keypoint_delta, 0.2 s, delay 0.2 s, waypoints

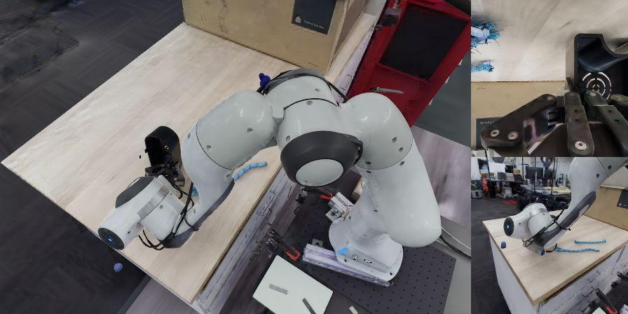R -194 788 516, 24 45 86, -96 -4 29, 4. Camera 841, 0 82 57, 100 0 0

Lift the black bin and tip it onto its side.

R497504499530502490470499508
